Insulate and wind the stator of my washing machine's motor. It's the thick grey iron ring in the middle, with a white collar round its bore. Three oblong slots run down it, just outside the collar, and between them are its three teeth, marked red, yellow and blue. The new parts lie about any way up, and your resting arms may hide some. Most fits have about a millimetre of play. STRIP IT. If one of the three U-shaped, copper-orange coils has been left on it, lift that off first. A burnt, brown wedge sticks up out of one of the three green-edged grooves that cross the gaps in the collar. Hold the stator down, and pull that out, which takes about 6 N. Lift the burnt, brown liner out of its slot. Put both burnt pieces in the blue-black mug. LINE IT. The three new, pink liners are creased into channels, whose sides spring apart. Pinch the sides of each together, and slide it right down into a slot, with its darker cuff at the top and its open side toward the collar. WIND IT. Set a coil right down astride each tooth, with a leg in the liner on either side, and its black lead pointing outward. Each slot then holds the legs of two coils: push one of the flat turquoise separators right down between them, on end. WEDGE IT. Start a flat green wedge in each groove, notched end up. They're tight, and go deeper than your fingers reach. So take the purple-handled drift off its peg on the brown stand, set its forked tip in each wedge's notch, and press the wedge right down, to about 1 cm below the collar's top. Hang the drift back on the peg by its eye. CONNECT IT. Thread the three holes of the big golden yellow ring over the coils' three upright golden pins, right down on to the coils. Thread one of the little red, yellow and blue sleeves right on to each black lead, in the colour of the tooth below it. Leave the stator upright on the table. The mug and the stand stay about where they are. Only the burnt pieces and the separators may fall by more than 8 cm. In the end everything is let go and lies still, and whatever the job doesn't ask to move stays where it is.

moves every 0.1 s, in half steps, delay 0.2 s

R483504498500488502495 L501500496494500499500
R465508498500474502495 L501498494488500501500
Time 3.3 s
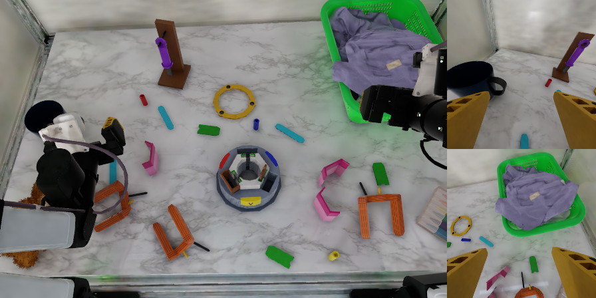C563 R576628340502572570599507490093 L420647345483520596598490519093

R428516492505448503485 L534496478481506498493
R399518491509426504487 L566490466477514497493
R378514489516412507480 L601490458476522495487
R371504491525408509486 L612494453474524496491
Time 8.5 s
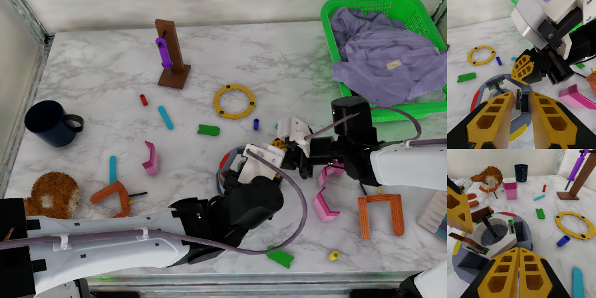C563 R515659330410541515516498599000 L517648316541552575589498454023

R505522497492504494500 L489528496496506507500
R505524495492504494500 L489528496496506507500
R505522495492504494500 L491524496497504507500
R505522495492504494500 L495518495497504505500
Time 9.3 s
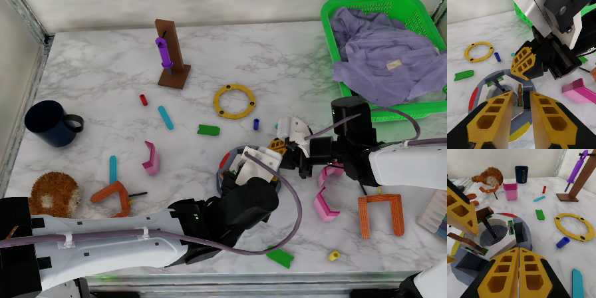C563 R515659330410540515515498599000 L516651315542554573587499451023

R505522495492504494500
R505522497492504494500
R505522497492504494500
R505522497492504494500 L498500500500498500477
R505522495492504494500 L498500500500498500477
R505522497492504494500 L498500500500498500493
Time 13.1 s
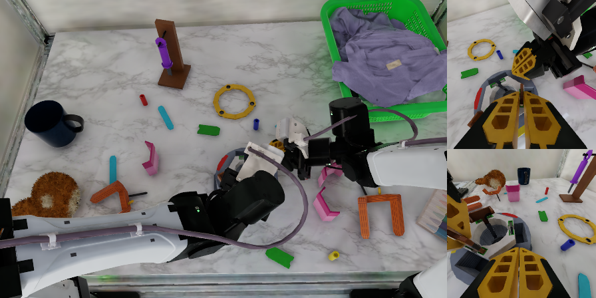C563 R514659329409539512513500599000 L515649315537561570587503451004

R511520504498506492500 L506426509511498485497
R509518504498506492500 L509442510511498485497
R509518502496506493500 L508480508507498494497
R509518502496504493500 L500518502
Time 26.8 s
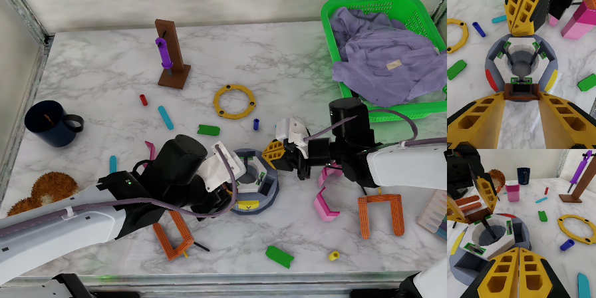C563 R514659329409539513514499599000 L496657309555577534553499415045

R511518502496506493500
R509518502496506493500
R509518502496504493500 L497490495499500502490
R509518502496504493500 L492482492497500505490
R509518502496506493500 L489462490495500505490
R508518500496504493500 L488448491495500505490
R509518502496504493500 L490430492499500502490
R509518502496506493500 L492418494501500498490
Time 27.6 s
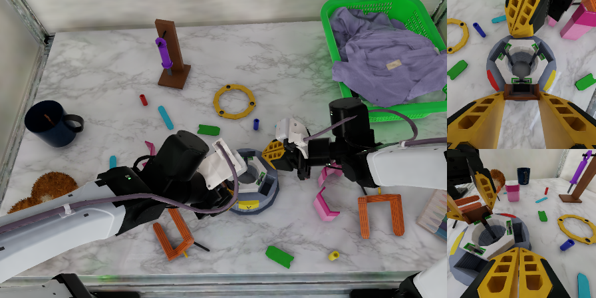C563 R514659329409539513514499599000 L496655309553578532553499415045

R508518500496506493500 L495422497505500495490
R508518500496506493500 L498428500507498494490
R511518502496506493500 L500450500507498494490
R511518502496506493500 L499468502505498497490
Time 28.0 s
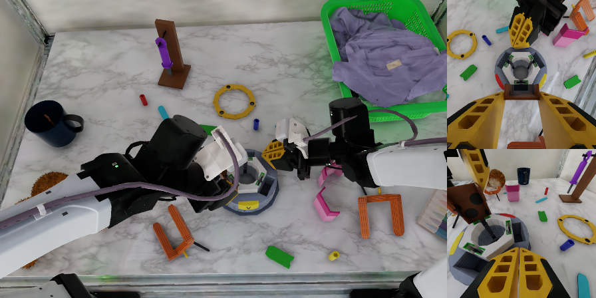C563 R514659329409539513514499599000 L496643309554578531552498415045

R511518502496506493500 L497478505505498497490
R508518500496506493500 L497480505505498497490
R510518500496506493500 L497482503505498497490
R511518502496506493500 L497484503505498497490
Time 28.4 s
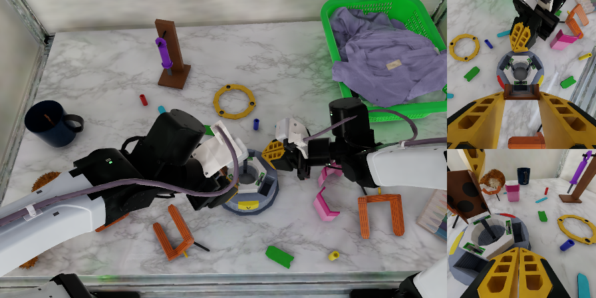C563 R514659329409539513514499599000 L497641309554578531552498415045

R511518502496506493500 L497484503505498497490
R510518500496506491500 L497490503
R508518500496504493500 L499496502
R510518500496506493500 L499502502
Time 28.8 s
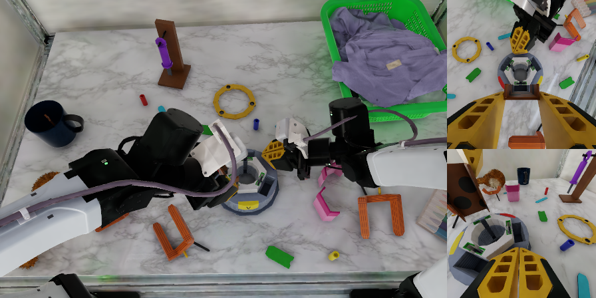C563 R514659329409539513514499599000 L496639309556576532552499414045

R511518502496506493500 L497502505
R510518500496506493500 L497502505
R508518500496506493500 L499502502
R508518500496504493500
R511518502496506493500
R511518502496506493500 L499502502
R511518502496506493500
R508518500496504493500
R508506498496504493500 L488494501499496502490
R505492497495502495500 L480486501497496503490
R527480473488506484500 L438480516497482503490
R549466447480508476500 L399474534497468503490
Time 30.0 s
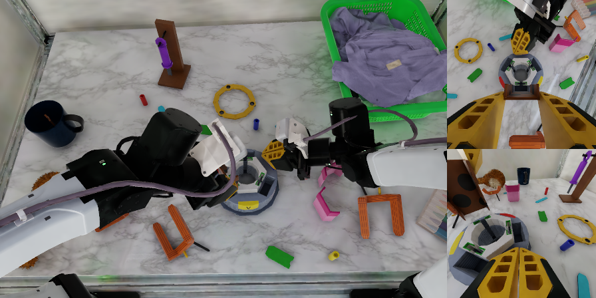C563 R514659329409539513514499599000 L496639309555577533552499415045

R578452420479512464500 L373470546496456501490
R597438406486512458500 L368478543494454501490
R595424412495510462500 L371488538493454504490
R588424418499508467500 L371492536491452504490
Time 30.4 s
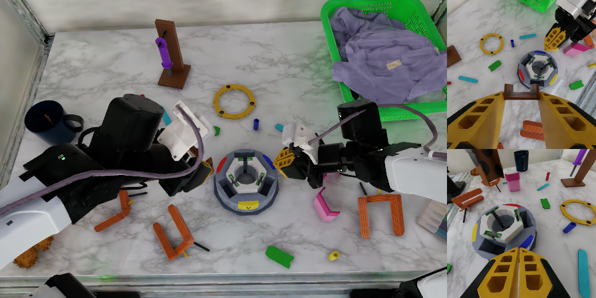C563 R522657322417554514521506598000 L481633317549575544567500426045

R564440440499504478500 L373488538492452502490
R541444464506502488500 L372480542494450501490
R518446488510498498500 L373474544498450499490
R502444501515498505500 L375474546498450499490
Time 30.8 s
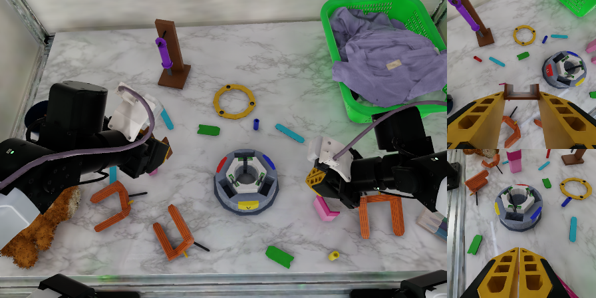C563 R536651310430570516528506596000 L460631325535576555585500447045

R493442512519496510500 L373484546498450499490
R488438519521496511500 L374494548496452499490
R487436522522496513500 L372510550494452499490
R487436522524496513500 L371514555496454499490
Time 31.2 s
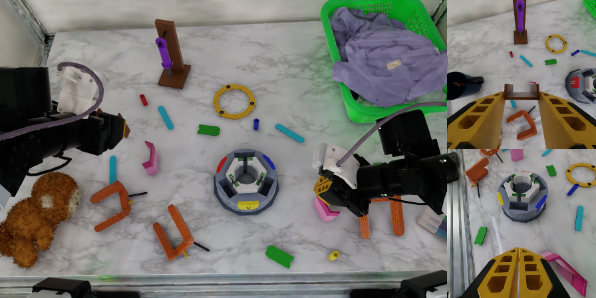C563 R539653306434574513529509595000 L436626334516574565597500476045

R486442520522496513500 L371512557500456498490
R488460511513496511500 L369506561504458499490
R491480504504498509500 L367500566506460501490
R492492502501498506500 L366500568508462500490
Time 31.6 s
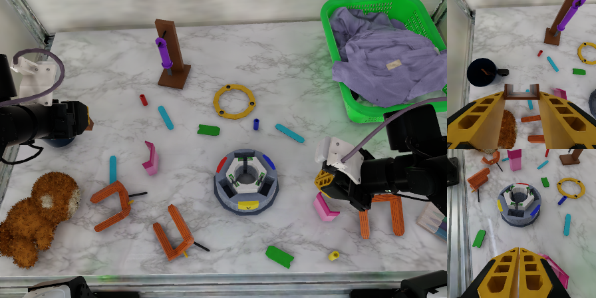C563 R538646309432570519528501596000 L415630341500578563600499501045

R494496501 L376506566508468500490
R497496503 L385512562509472502490
R499498504 L425532546509482502490
R499498504 L459550534509490502490
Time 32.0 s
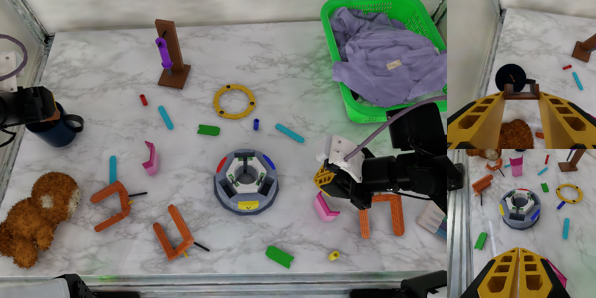C563 R537645308430569518527502596000 L395632349488577562598500519045

R499500504 L484558518504496499490
R499500504 L493572506
L493558504
L493538506
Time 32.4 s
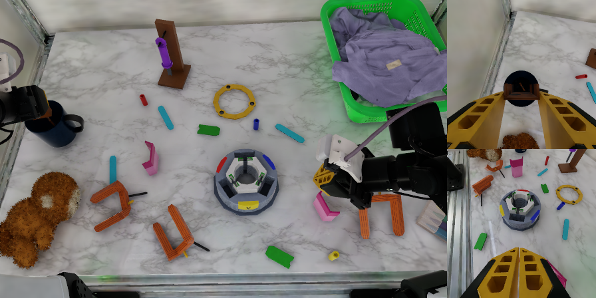C563 R537644309429568519527501596000 L391637351485576564598500522045

L492522510500496498515
L492518508500496498515
L493520506497496497514
L493520506
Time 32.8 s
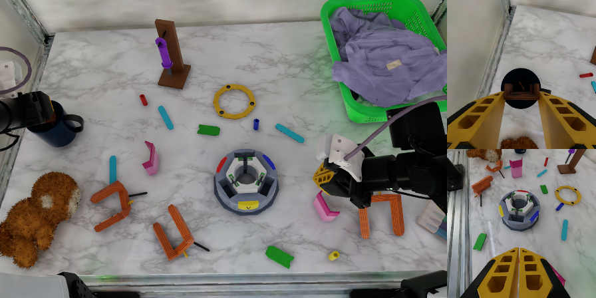C563 R537644309429568519527501596000 L391640351485576563598500522058

L493518504
L495510503
L496502501
hold
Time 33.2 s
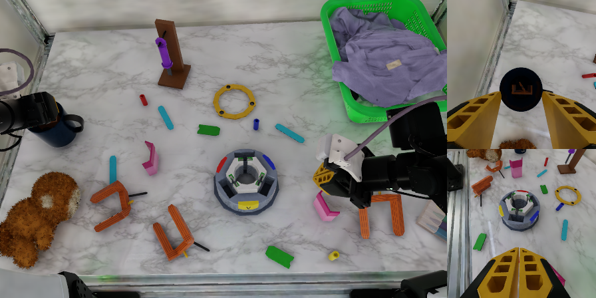C563 R537644309429568519527501596000 L391643352486577562597499523059

hold
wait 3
R509506502490510494514 L501492496
R517508504483518488508 L504482491495500497500
R536512512469540474518 L534472480493504497500
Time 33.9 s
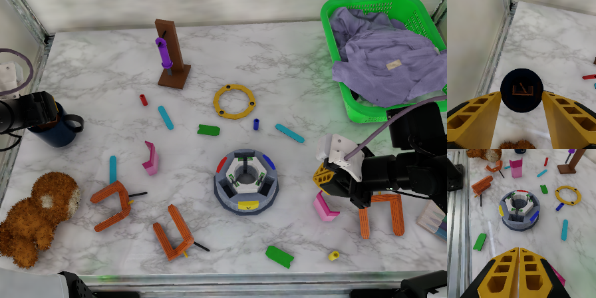C563 R537644309430568519528501596003 L391642352485577562597499524059

R551518515455560463511 L565464469493510497500
R560524519451572456525 L605466455493518497500
R562528520452576454518 L633464444495526497500
R565536522460578452527 L644480431491530498500
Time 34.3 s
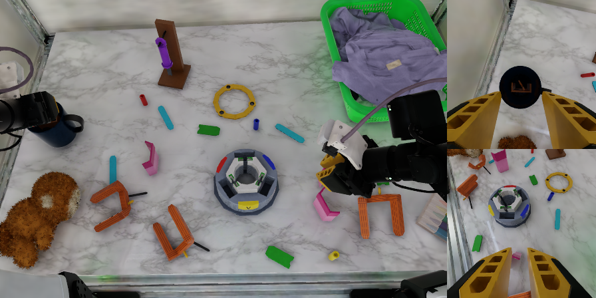C563 R540644314440577523545508589025 L394641351486578561597499523059

R565540522466576452519 L640496424485530497500
R559546515471568455525 L634504424483532498500
R554546512476562458516 L632504424484534500500
R545538506484546465513 L630504423485536499500
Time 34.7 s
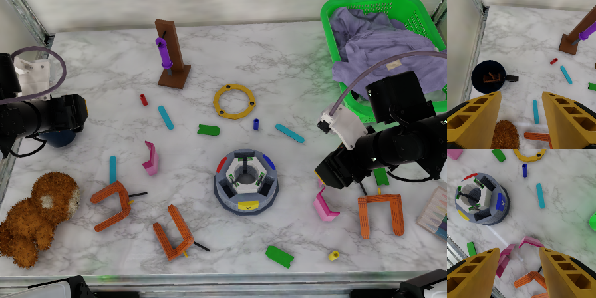C563 R547648320468592524576510564065 L418635344499577563600499503059

R535528500489532472506 L628502423486538501500
R528514496493520479500 L626500423488538501500
R521508493494512485500 L624500424488540503500
R519504492495508489500 L618500425488540503500
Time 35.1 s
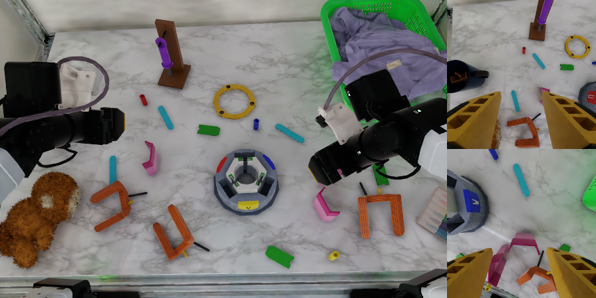C563 R551652321482596523586505550078 L438633338511579561599499484059

R516506488495504489500 L611500429489540505500
R516506488495504489500 L581496442491530504500
R514506489495502489500 L556492456495522503500
R512504489496502491500 L524488472497510503500
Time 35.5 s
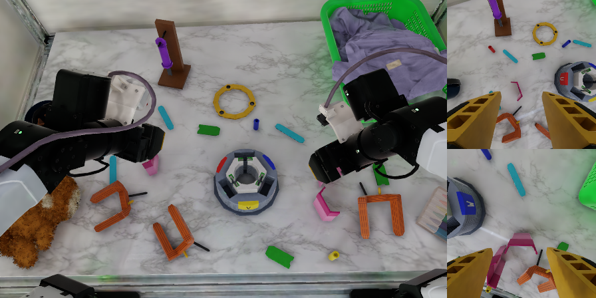C563 R552652321485596523588502547078 L460634328525581553591499459059

R508504492497500495500 L510488481497504503500
R505502495 L504488483
L503490485
L502492483
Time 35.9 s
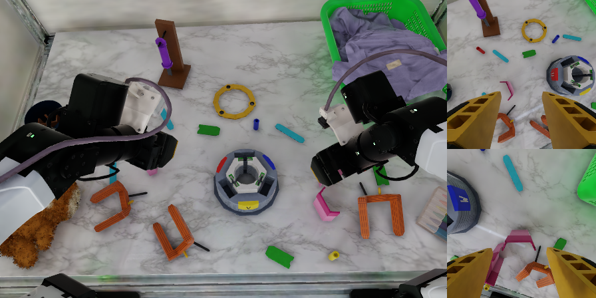C563 R553653320488597522589500546078 L463633327526581553590499457059

L502492483
L503492485
L500494490
L499496494
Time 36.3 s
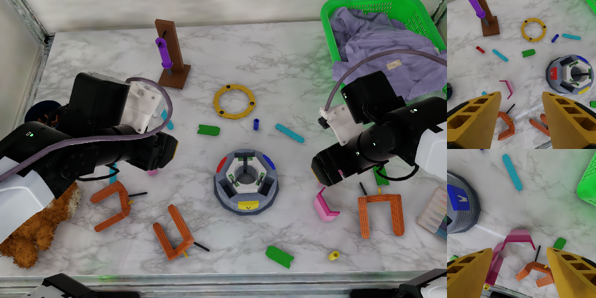C563 R553653320489597522589500546078 L463633326526582551590499456059

L499496496
L500494500
L500494500
L500494502
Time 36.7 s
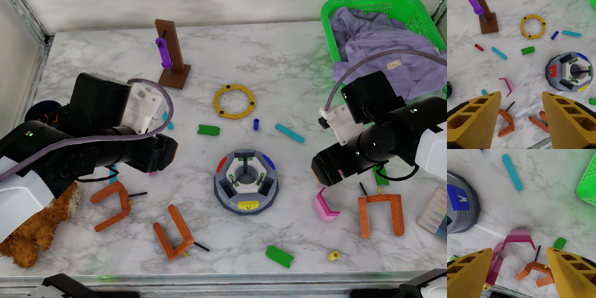C563 R553653320489597522589500546078 L463633325525583550590499456059

L500496502
hold
hold
hold
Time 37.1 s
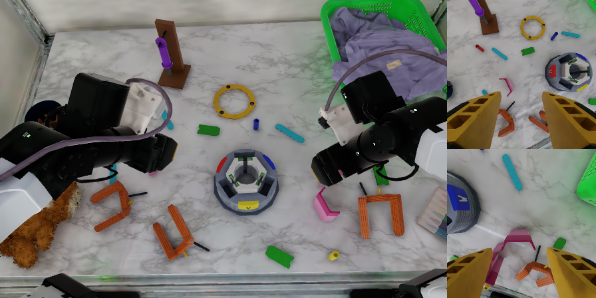C563 R553653320489597522589500546078 L463633324526582551590499456059

R497512505502502501500
R493522512505506503500
R495534505500506502500
R498546499498504500500
R499542494
R497528497
R496516501
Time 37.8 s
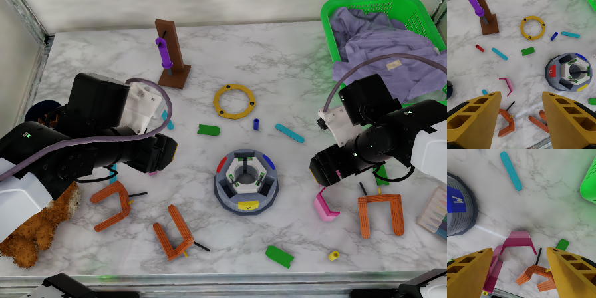C563 R553657320489597521589500545078 L463633324526582551590499456059

R496514501
R498514500
R498514500
R498512499
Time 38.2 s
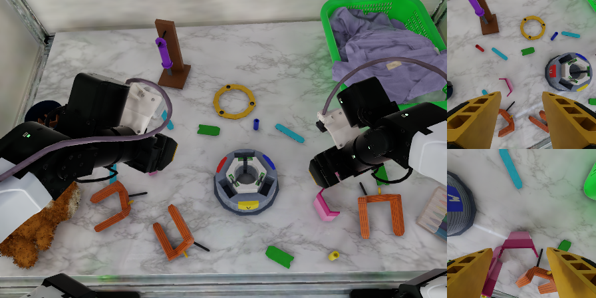C563 R553657320489597522589500545078 L463633324526582551590499456059

R498508500
R500506500
hold
hold
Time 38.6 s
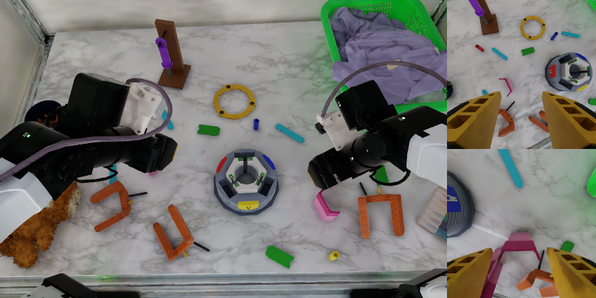C563 R552659320489597522589501545078 L463633324526582551590499456059

hold
R500500500500500500460
R500500500500500500460
R502500500500500500460
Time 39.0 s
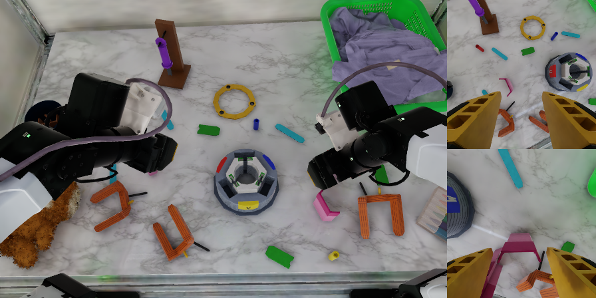C563 R552659320489597522590501545058 L463633324526582551590499456059

R500500500500500500460
R500500500500500500460
R502500500500500500460
hold
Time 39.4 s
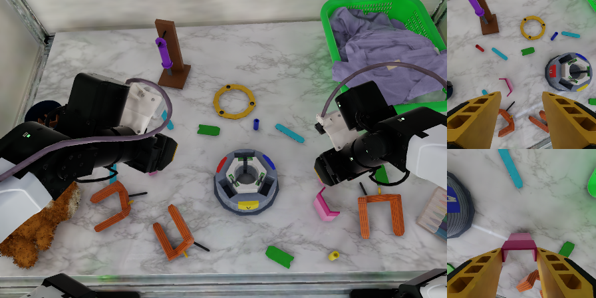C563 R552659320489597522590500545045 L463633324526582551590499456059

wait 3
R503488493498500499490
R506476488495500497490
R507450484493500497490
R507426484493500497490
R497404495498502499490
R488396503502506500490
R454406507502520500490
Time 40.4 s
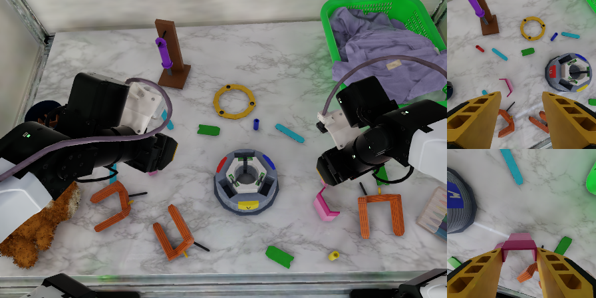C563 R553653320490598519590501544045 L463632325526582551590499456059

R426422507500532498490
R400440513497540497490
R395452518497546495490
R396460522499550496490
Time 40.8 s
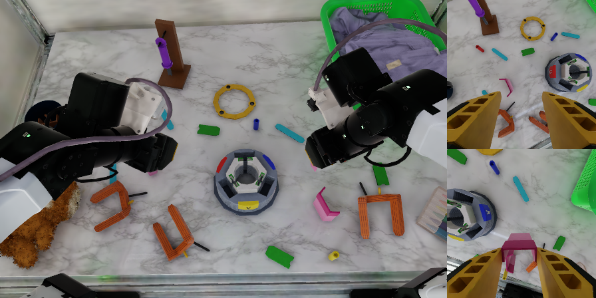C563 R540641323489597522593501538045 L463632325526582551590499456059

R396464522503554497490
R392474523506550499490
R385480525508546500490
R412494518508536500490
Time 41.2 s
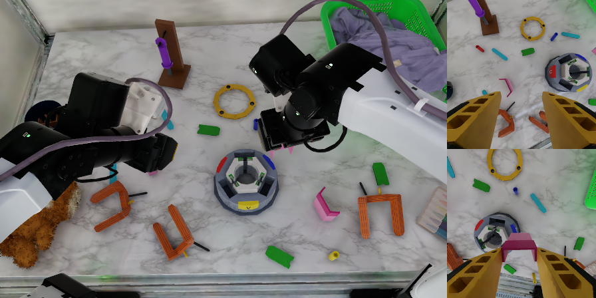C563 R518637328493597525598502519045 L463632325526582551590499456059

R444506513508528498490
R487514505503520495490
R502514508503514495490
R506506507505508495490
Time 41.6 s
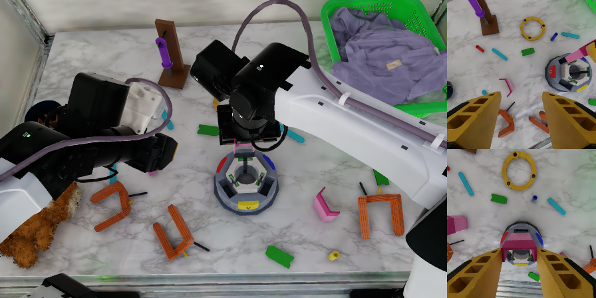C563 R505639329495596527600503507045 L463632325526582551590499456059

R507502504505504495490
R507502503503504495490
R505500503
R503498503
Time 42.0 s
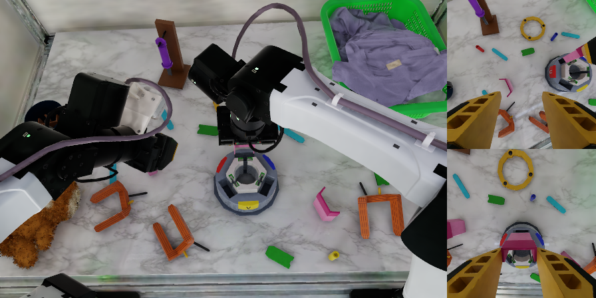C563 R505640329497596527600502504045 L463632325526582551590499456059

R503498503
R503498503
hold
hold
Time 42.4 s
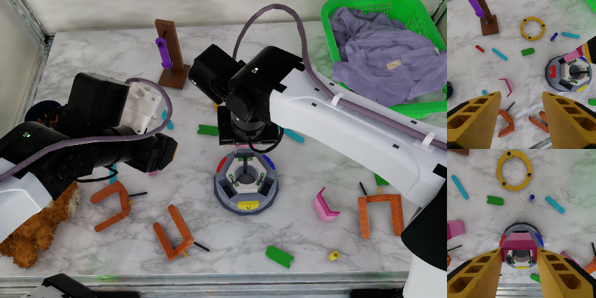C563 R506640330498596528600502503045 L463632325526582551590499456059

hold
hold
hold
R498496500
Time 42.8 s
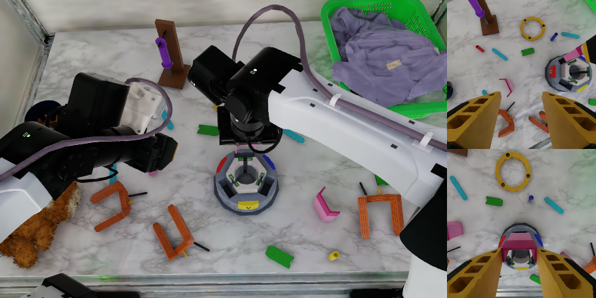C563 R506641330499596528600500503045 L463632325526582551590499456059

R498494500
R498496500
hold
hold
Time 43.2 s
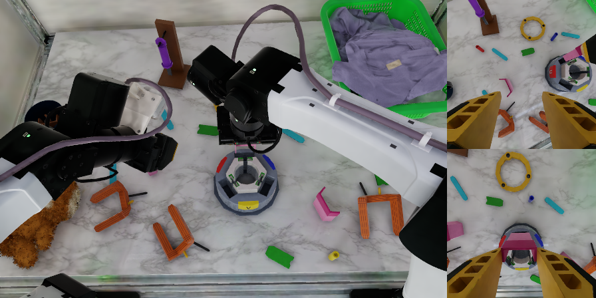C563 R506640330498596529600501503045 L463632325526582551590499456059

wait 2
R499506496
R499510496
R499520494
R503532493
R504538493
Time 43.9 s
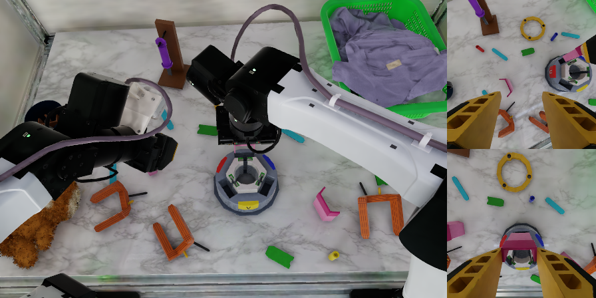C563 R505640330498596529600501503045 L463632325526582551590499456059

R503534493
R500518498
R500512498
R500508498
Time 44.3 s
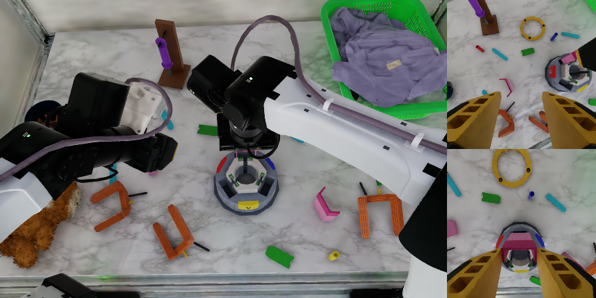C563 R506645329500596527600499503045 L463632325526582551590499456059

R501506498
R501506498
R501506498
hold
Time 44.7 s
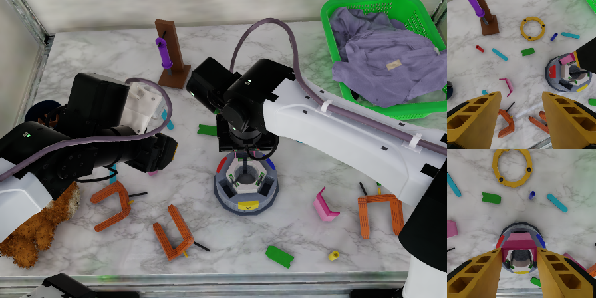C563 R506646329500596527600499503045 L463632325526582551590499456059

R500494498
R502490500
R502490500
R501490498
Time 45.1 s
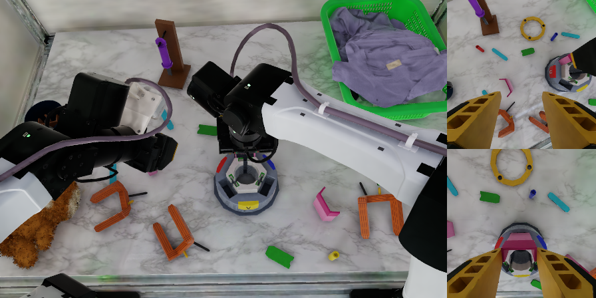C563 R506647328500596528600499503045 L463632325526582551590499456059

R501490498
R501492498
R502496500
hold
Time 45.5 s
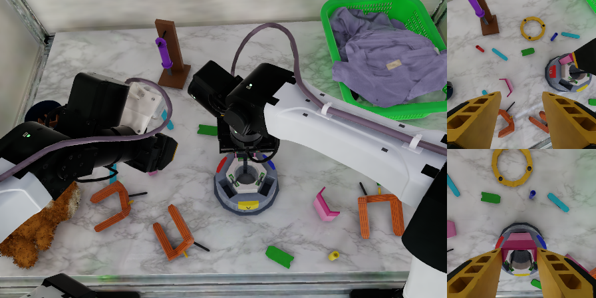C563 R506646328499596529600501503045 L463632325526582551590499456059

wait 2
R501510498497500497490
R501516498495500495490
R501522496495500495490
R501528496492500494490
R499526496492500494490
R501526496492500494490
R499526496492500494490
R499526496492500494490
R499526496492500494490
R499526496492500494490
R499524496495500495490
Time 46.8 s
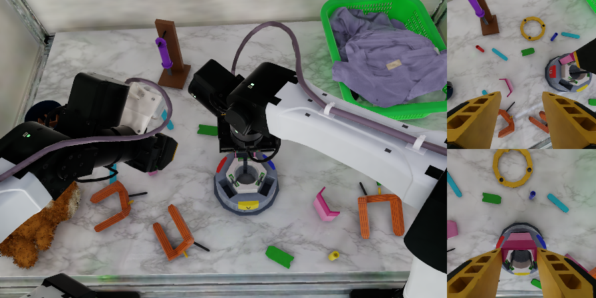C563 R506646328499596528600500503045 L463632325526582551590499456059

R499516496
R499508496
R499504496
R500504498
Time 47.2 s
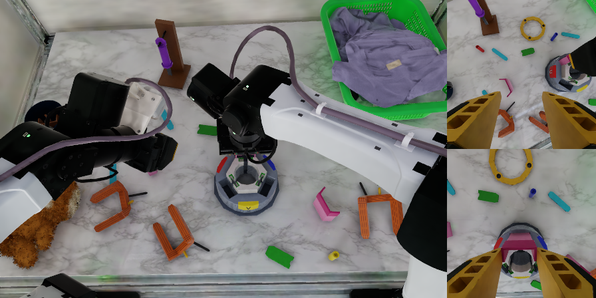C563 R506648328501596527600499503045 L463632325526582551590499456059

R500502498
hold
hold
R493506504503498505490
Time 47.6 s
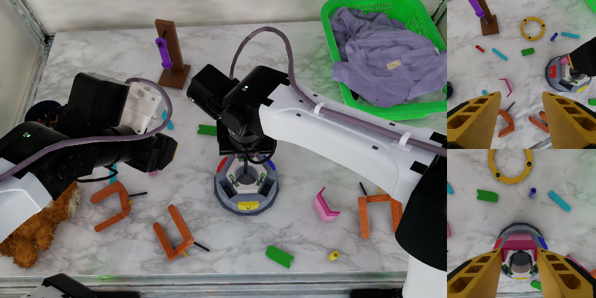C563 R506649328501596527600498503045 L463632325526582551590499456059

R488514511508498508490
R490534509508498508490
R493548506508498508490
R497544503508498506490
R500534502507498504490
R499516502507498504490
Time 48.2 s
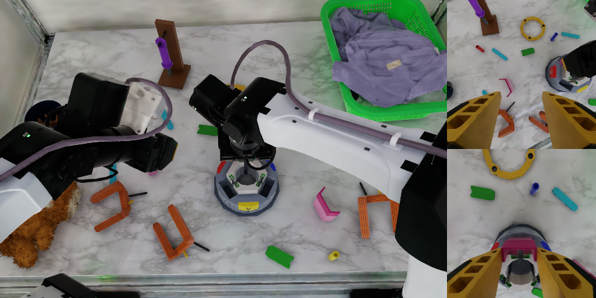C563 R506655328501596527600499503045 L463632325526582551590499456059

R499508502505498505490
R500508502505498503490
R500508502
R500508502505498503515
